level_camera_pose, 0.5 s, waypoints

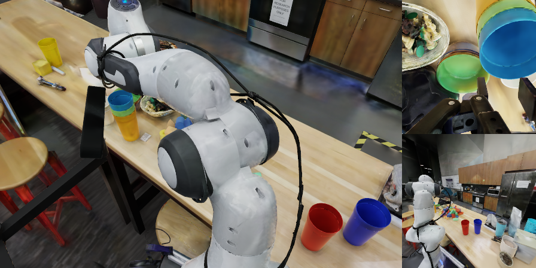R -267 603 815, -24 92 30, -85 -5 -52, 35. Camera 871, 0 73 68, 100 1 0
R433651454476592530415495448035

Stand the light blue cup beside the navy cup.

R435666457477593530415496448035
